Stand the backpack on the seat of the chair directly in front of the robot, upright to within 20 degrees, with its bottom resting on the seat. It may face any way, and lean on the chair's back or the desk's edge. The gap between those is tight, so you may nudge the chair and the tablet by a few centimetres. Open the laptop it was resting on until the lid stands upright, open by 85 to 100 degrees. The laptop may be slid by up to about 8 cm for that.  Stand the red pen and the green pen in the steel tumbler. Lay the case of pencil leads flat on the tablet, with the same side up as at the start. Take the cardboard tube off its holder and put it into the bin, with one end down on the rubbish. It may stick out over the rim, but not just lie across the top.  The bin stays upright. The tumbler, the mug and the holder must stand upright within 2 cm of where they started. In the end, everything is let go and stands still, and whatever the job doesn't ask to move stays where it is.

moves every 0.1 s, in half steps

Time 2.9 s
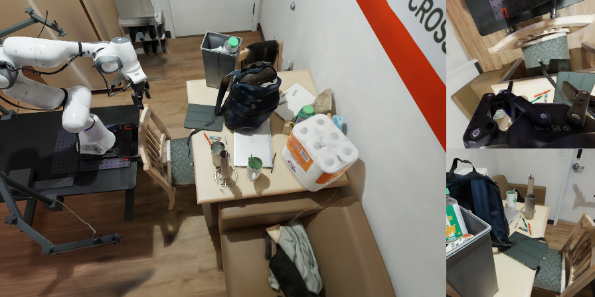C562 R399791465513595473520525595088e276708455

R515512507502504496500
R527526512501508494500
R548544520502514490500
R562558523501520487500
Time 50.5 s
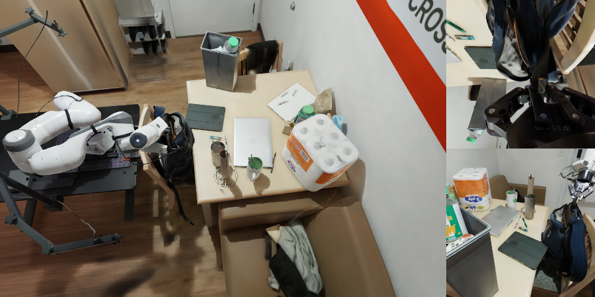C562 R418816449509573567401501512015e296753377

R518554519492464503490
R514554517492468503490
R511556518492470503490
R508560517492480503490
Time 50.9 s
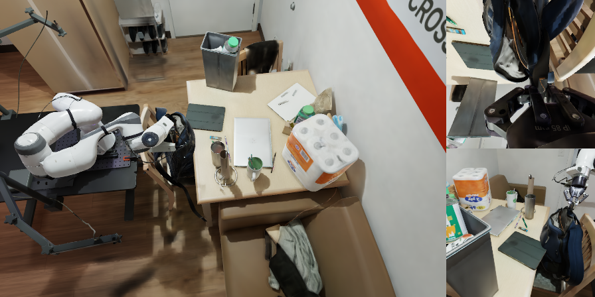C562 R420823453500575567400502498016e306755375

R504560515492486503490
R502558516492492503490
R503556517492496503490
R503552519490500502490
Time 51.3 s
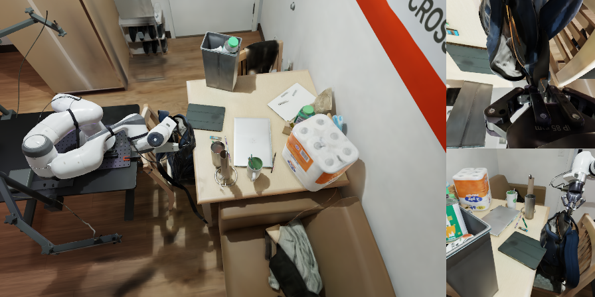C562 R420830455497576565400501494016e312756373

R502550521490502502490
R502546521488504501490
R499540522488506501490
R499530517490506502490
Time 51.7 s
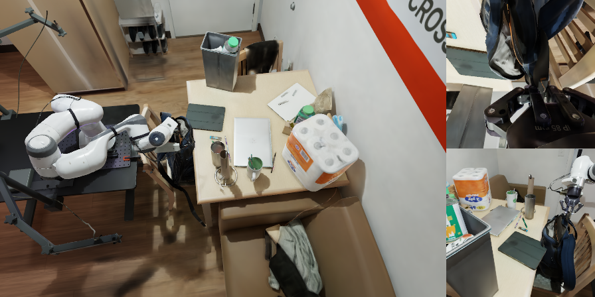C562 R421836458498577564400502495016e315756373

R498526514489506504490e523460513
R499524513490506502490e523460513
R502526516490506502490
R502526516490506502490
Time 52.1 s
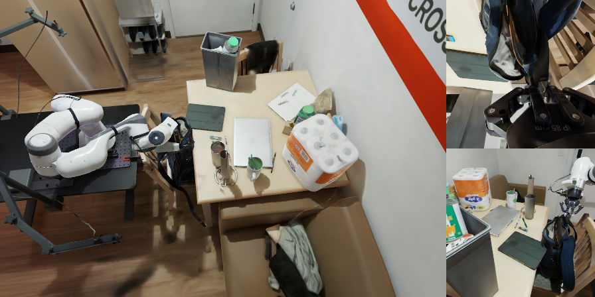C562 R420838458498578563400501496016e315754374

R505526518490506502490
R507526519491506500490
R507522519491506500490
R507518519494504499490
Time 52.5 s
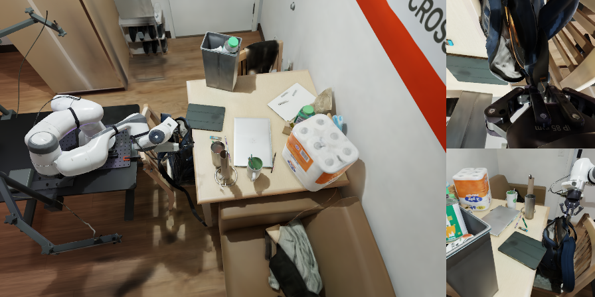C562 R420840458498579561400500497015e317752374

R507516519494504499490
R508514517496504498490
R508512517496504498490
R508512517496504498490
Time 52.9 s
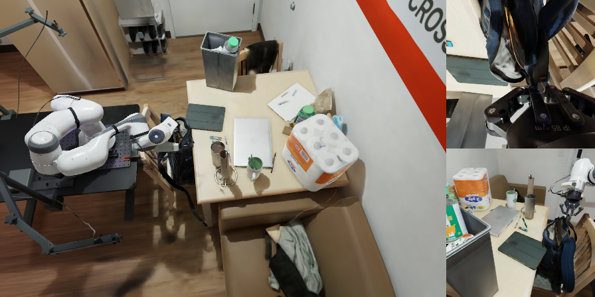C562 R420840459498580560400500497015e317751375

R510510518
R508506517
R507502514
R507500514
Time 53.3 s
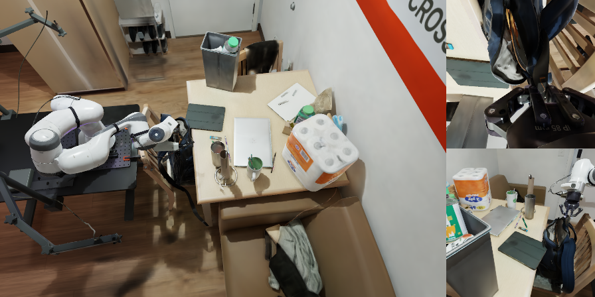C562 R420841459499581558400500498015e319749375

R505498513
R505498513
R506498511
R506498511
R506498511
R504498511
R504498511
R504498511
R504498511
R504498511
R501498507501500498490
R499498502
R499498502500500500540
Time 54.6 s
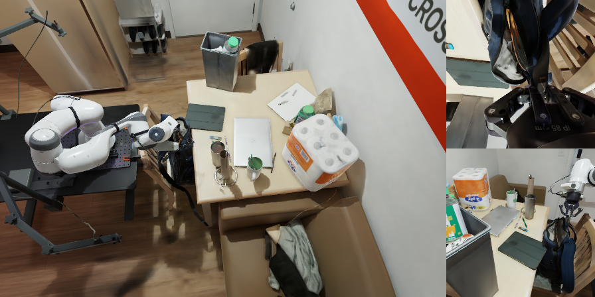C562 R420841459499581558400500499016e319749375

R499498502500500500540
R497498501500500500540
R493504492498500504540
R490506482498502504540
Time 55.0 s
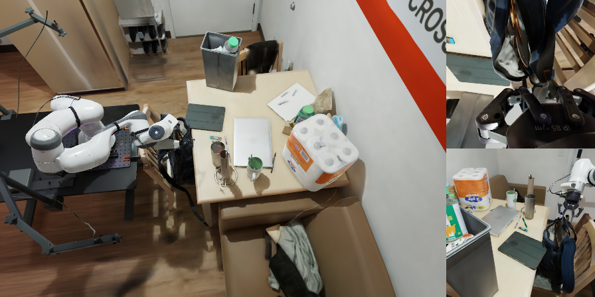C562 R421840462500581559400502498049e320749376

R491506481498502504536
R491506481498502504527
R490506482498500504517
R492506488498500504508
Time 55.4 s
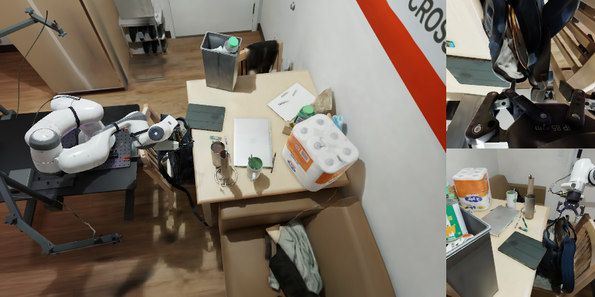C562 R421841460500581558400500499080e319749375

R496504494
hold
hold
hold
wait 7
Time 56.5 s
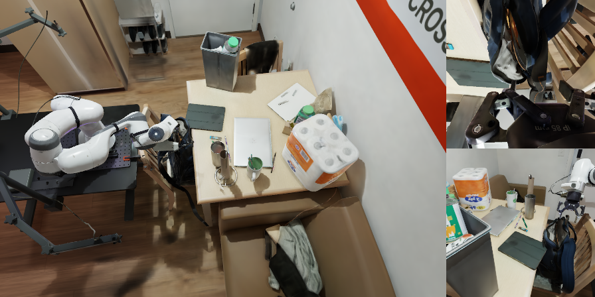C562 R420841459499582558400499499080e318749375

hold
hold
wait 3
R500488491
R500474480
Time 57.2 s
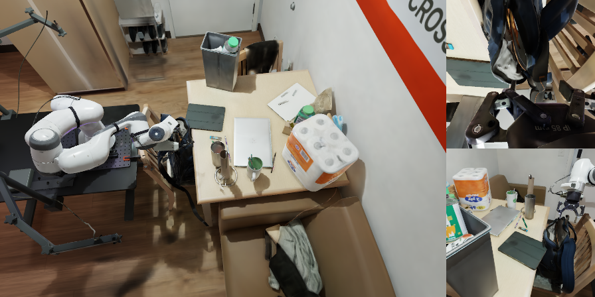C562 R420841459499582557400499499080e318749376

R500442461
R499412443
R500392436503502497500
R503388435503504497500
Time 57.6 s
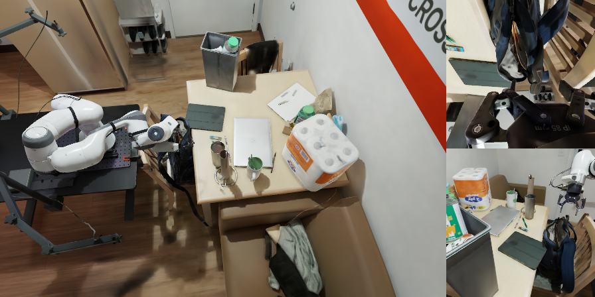C562 R422831451499583555400499499080e314747376

R526416461499518497500
R549444489494530499500
R567468513488540501500
R580482523483546503500
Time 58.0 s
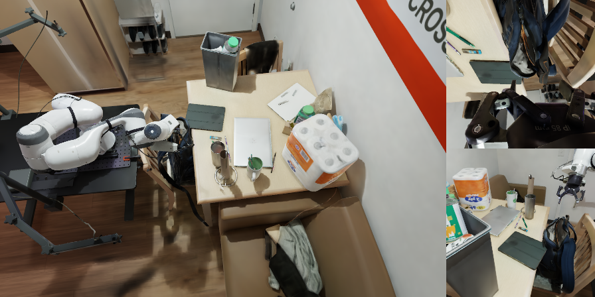C562 R429823448507584554401500513080e313743378

R589492522475548506500e581392559
R594496516470550508500e593378575
R595504508467552509500
R596510502467554509500
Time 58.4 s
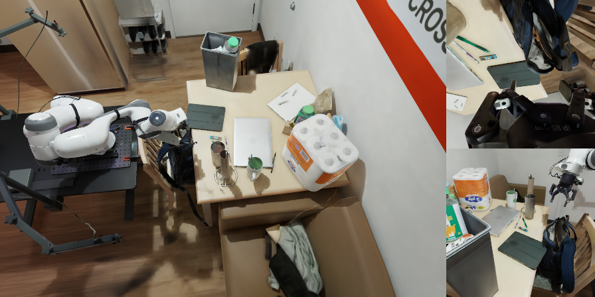C562 R441821454515588544407498536080e325733384

R591520497466554511500
R590524495468554512500
R588528494470556513495
R587530493471556511495
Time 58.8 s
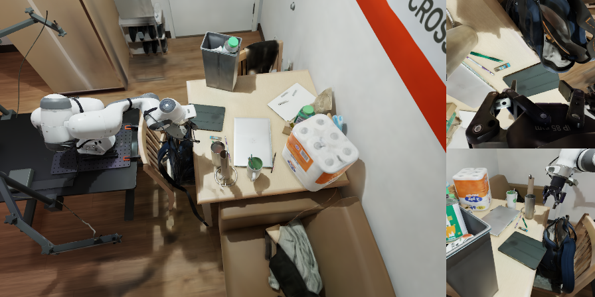C562 R453826457517594529418497558077e340722396

R584534494473556512492
R579536494475556513500
R577542495478556514491
R572546495480556515500
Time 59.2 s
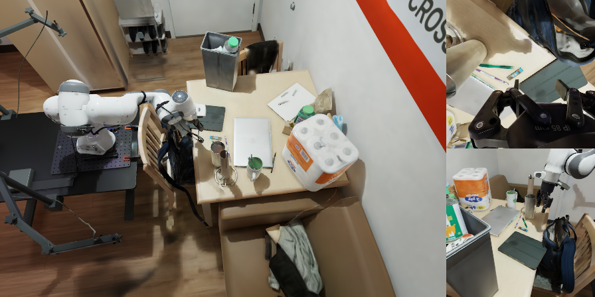C562 R464833458515598515436498577068e355719409

R566554495481556518491
R562562495483556519495
R561568497486556520491
R561574501488556521495
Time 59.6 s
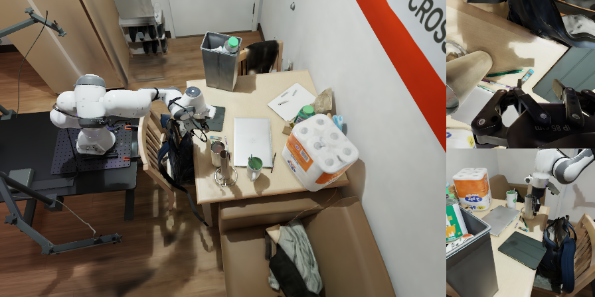C562 R473840459509600503458501591058e368723419

R559582505492554523490e597580537
R560590507496554524495
R559594509497554525490
R554590511499554526495
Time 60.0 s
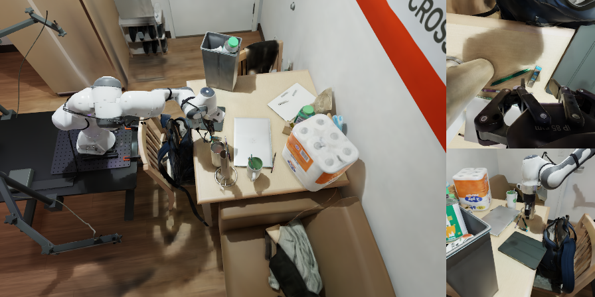C562 R482850460500600497481503598048e380732424

R541574512503542523500
R534564513504538520495
R526556510505534518495
R521550507505532518500
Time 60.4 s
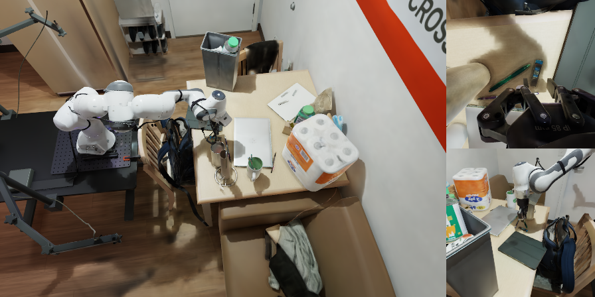C562 R488857461493600497498502600040e388743428

R516546507505528518500
R512544508504524515500
R507540508505520513500
R505538509503520512500
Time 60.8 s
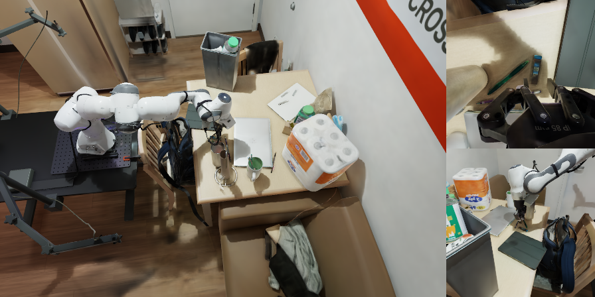C562 R492860461489599499506502600040e392750431

R501536507503518512500
R501536507503518512500
R499534506504516511500
R496530505504514511500
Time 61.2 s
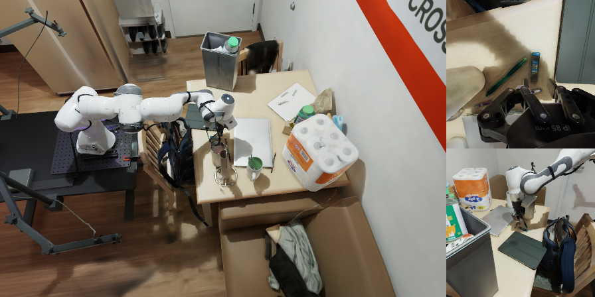C562 R494863462487599500511502599040e394754433

R490526502505510509500
R486522502505510509500
R484520502503508508500
R484518502503508508500
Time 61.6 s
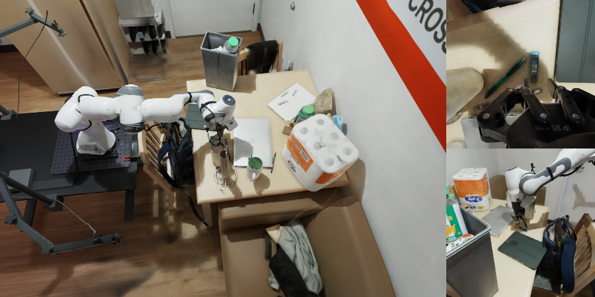C562 R494864462486599501514501599040e395755433

R487516501501506507500
R491512500502504505500
R497506501
hold
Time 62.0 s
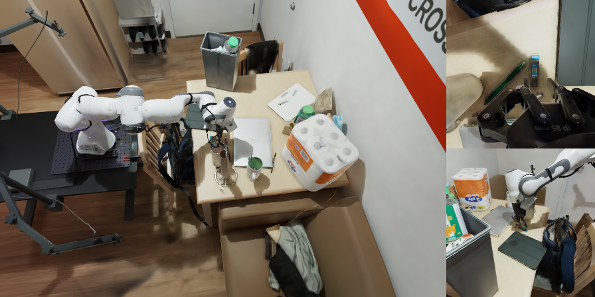C562 R492866462483599502516501599040e395757434

hold
hold
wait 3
R498508499
R498516499
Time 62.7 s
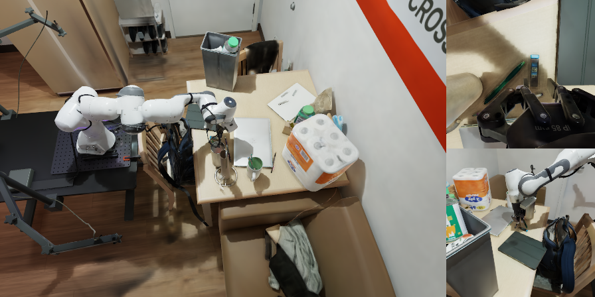C562 R492866462483599502516501599040e395757434

R500528500
R502536501
R504540502
R508534501
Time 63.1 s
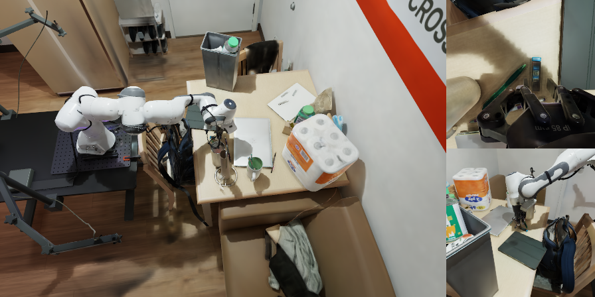C562 R491870462481598502516501599040e396759434

R510530502
R513526501501498494500
R513524499501496494500
R513522499498496495500
